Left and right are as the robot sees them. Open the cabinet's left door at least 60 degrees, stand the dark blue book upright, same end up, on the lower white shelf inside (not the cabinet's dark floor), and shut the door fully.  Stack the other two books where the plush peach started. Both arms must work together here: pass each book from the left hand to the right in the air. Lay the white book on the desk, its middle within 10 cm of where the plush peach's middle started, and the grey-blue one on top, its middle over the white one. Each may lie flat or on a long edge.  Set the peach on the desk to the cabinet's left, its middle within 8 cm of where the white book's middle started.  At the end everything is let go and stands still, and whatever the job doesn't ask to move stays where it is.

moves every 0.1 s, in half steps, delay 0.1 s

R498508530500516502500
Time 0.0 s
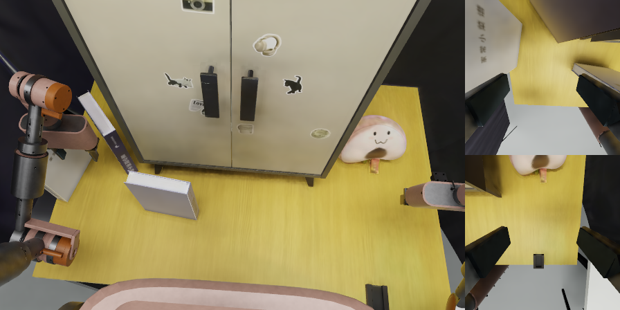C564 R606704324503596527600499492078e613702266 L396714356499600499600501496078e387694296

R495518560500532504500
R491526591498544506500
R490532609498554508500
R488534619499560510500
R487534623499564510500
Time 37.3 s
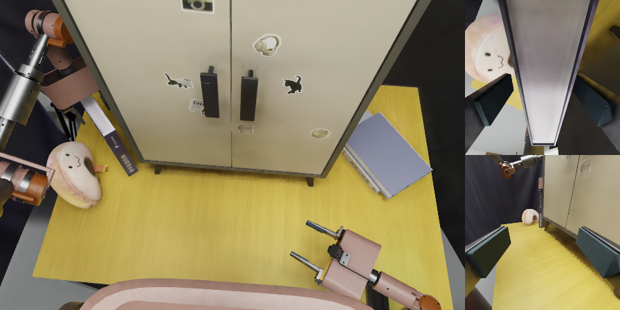C564 R535714305414507551550498586077e598698186 L399717389510599488579499561070e378665321

L500508498500500500460
L500502500500500500460
L500500500500500500464
L500500500500500500465
L500502500500500500465
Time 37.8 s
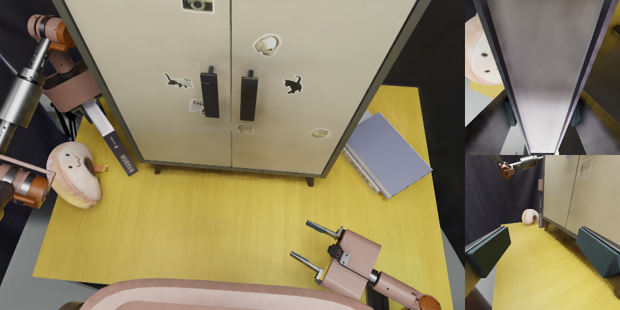C564 R535714305414507551550498586077e598698186 L399718389510599487579500561036e377667319

L495478478500506496490
L488454455501512490490
L481460415503520482490
L480474385505528476490
L487490369505530474490
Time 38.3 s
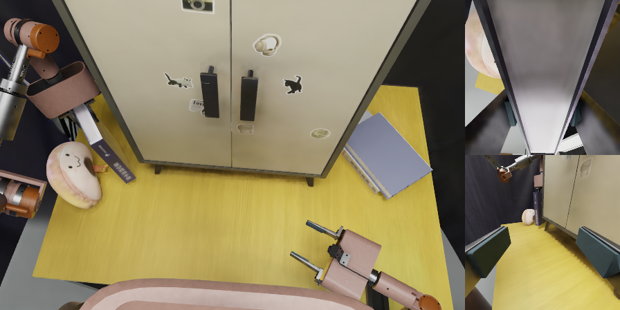C564 R535714305414507551550498586077e598698186 L397711373520597487587488548036e372675311

L493500364502530472490
L533502374502524472490e507576415
L570506390500514472490e544574428
L610506420499506472490
L625508445497498476490
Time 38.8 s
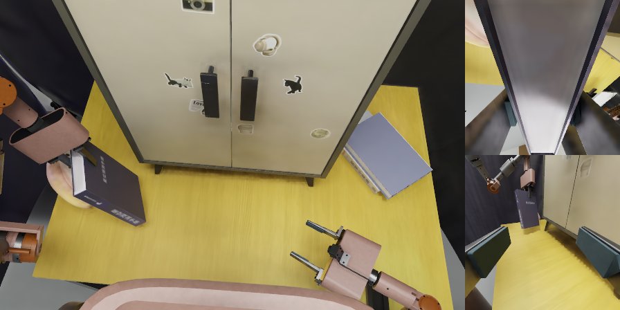C564 R535714305414507551550498586077e598698186 L406711345539591483589468532036e371691293

L638508467497494480490
L641508478497490482490
L643504486495486486490
L644502488493484488490e593520481
L641494486494482496490
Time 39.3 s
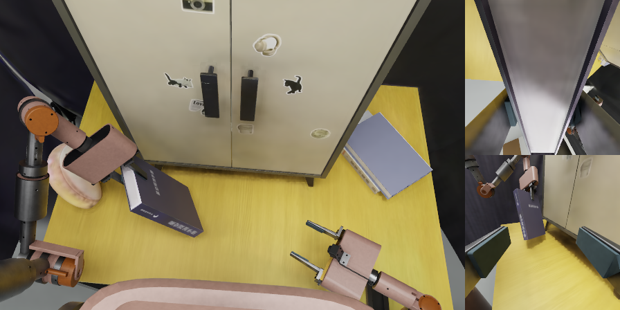C564 R535714305414507551550498586077e598698186 L444713339554583485578457545036e394700286

L639488483494478502490
L633480479494476508490
L629474475493474514490e561488515
L619466472491474521490e552476533
L605464470493478524490
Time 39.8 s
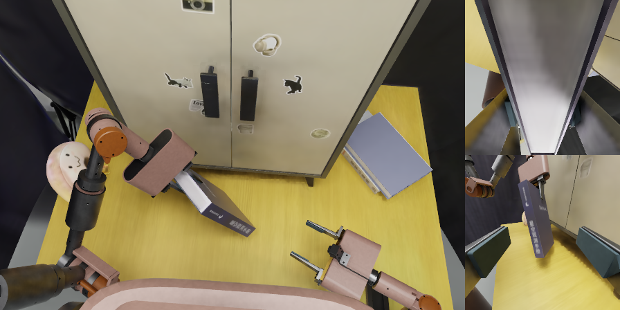C564 R535714305414507551550498586077e598698186 L477709333548587491568470567036e415698287

L597460471493476526490
L588458469492474530490
L575458472492478530490e517426597
L561462475494484528490e506412606
L543468484495486524490
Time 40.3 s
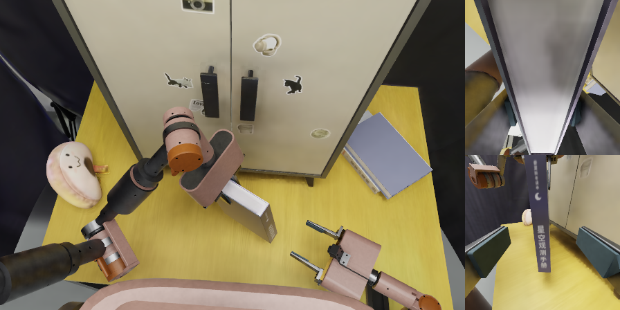C564 R535714305414507551550498586077e598698186 L498698325526596492553493584036e427685302

L531476488497488520490
L518488493499494510490e502456538
L506494500
hold
hold
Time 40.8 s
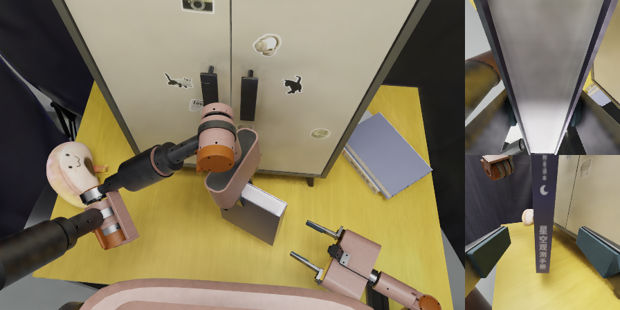C564 R535714305414507551550498586077e598699186 L502695324518598492550498587036e429674313

hold
hold
R471506518500498500485
R442512535500498500485
R426510542500498500494
R426510542
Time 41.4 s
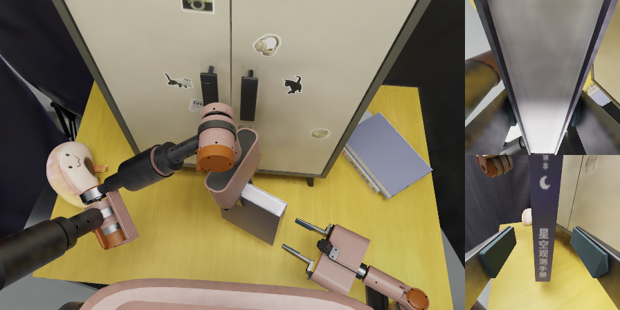C564 R526716310414507550550498587063e594701191 L502695324518598492550498587036e429674313

R440508535
R455506526502498502500
R477502513502498502460
R490500507500500502460
R498500502500500500460
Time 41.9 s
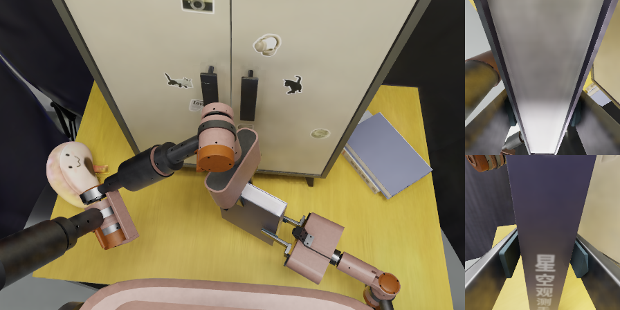C564 R517717316413506549549498587036e588704197 L502695323517598492549499587036e429674313

R500500500500500500464
R500500500500500500464
R500500500500500500464
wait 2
L500502500500500500521
L500500500500500500521
L500500500500500500514
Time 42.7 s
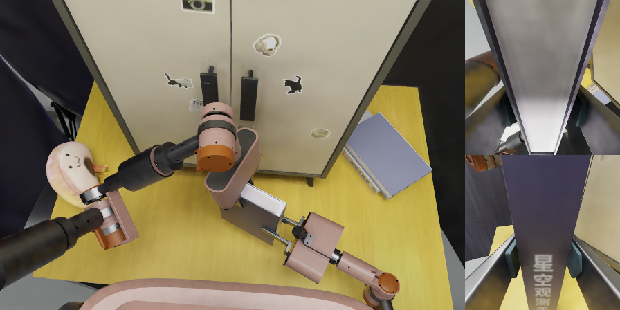C564 R517718316413507549549498587036e588704197 L502695324518598492550498587049e429674313

hold
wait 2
R531504482 L492468504500502498500
R562508467 L484434509502504498500
R602512460 L473424523513520485500
R624508459 L466428536523536473500
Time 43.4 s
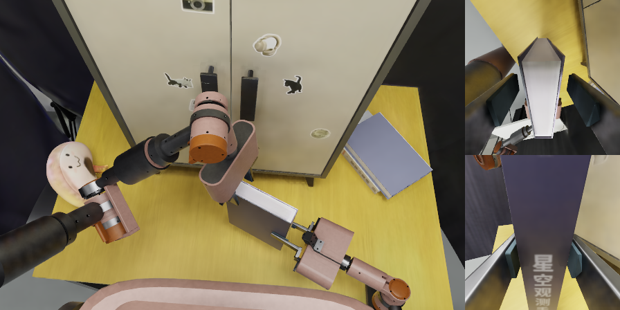C564 R527718310413506549549498587036e594703196 L500685325522597494556493582056e423672316

R600458493500494498490 L464478540526542467500e379500530
R568410526500488498490e563514547 L470522540528544464500e354528508
R534378542504484500490e552524579 L470552536530544466500
R515370547504482500490 L474564533530544464500
R505366548506480500490 L476564529532542466500
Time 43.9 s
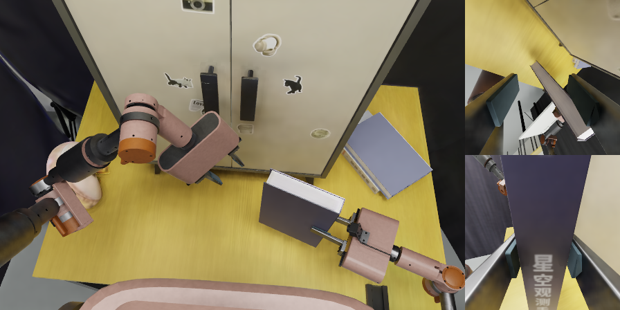C564 R543700313409506541541501591036e608704202 L494687335549587503576456549056e399676316

R499366548506480500490 L477562527534538466500
R496376544504482502490e525512637 L483556523538534468500
R496386538504484502490e513504633 L485550521540528468500
R496406534504488500490 L491540517544522468500e430550398
R497426526506490500490 L493534512546516467500e442544397
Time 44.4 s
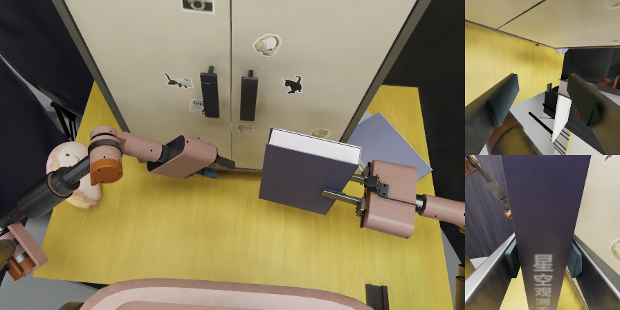C564 R542667325403504524524500597036e618707234 L490701342578562511563422493056e372692293

R499462514504494500490 L500526506548512467500
R500488506 L502518506550506467500
L500514504553500471500
L498508502551494475500
L498500500553488479500
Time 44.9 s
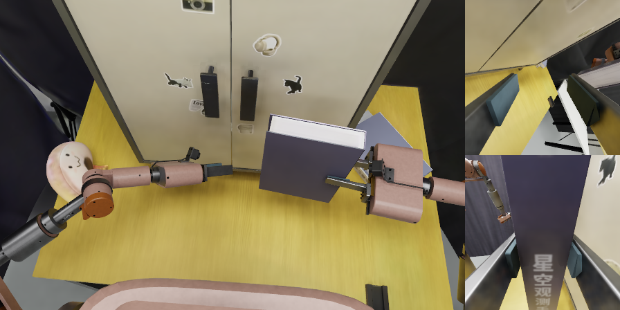C564 R542663326402504522522499598036e619706243 L491703345592527530539424448056e362700270

L496498498553484481500
L494490496551478483500
L492488496549472485500
L492480496548468489500
L492474496546464492500
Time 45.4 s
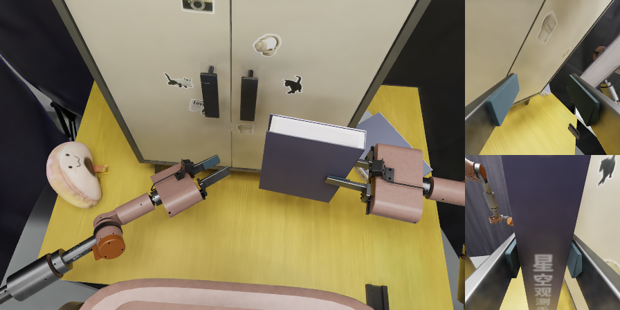C564 R542663326402504522522499598036e619706243 L489699345584494554545451425056e366704250

L492464496542460494500
L492460496540456496500
L492456498538454498500
L492454498536452500500
L490450499534450500500
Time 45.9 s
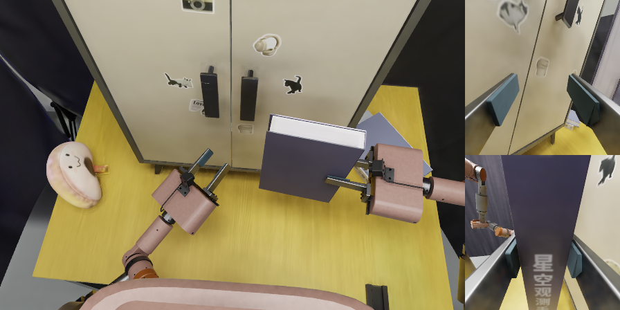C564 R542663326402504522522499598036e619706243 L487687345557466575573479435056e391709227

L490446499532448500500
L492444498530448502500
L492444498530448504500
L494446498526452503500e577492516
L494450498522458503500e552498533
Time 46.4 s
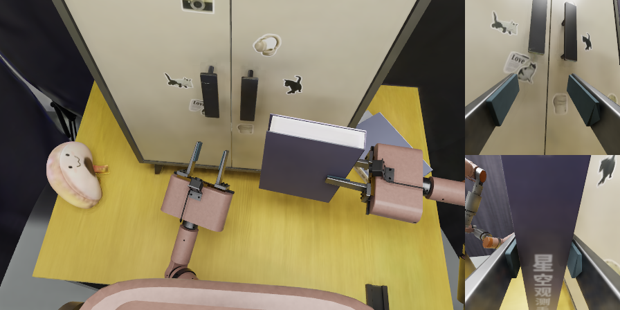C564 R542663326402504522522499598036e619706243 L484672344520444581596498474056e417707219

L496460500518468501500
L498466500516474501500
L500482500508486500500e500508534
L502494500e493506516
hold
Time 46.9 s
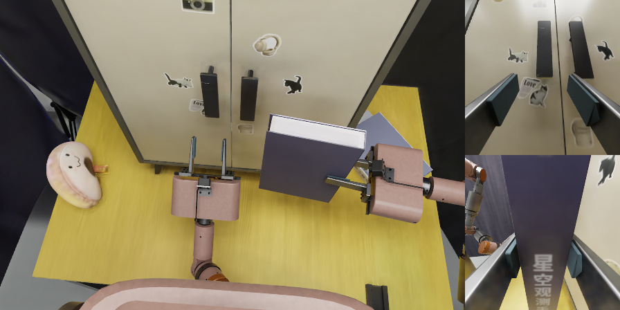C564 R542663326402504522522499598036e619706243 L483665344506436577600500492056e423707227

hold
hold
L503482522
L504464544
L505454552e499508554
L505456550e495508558
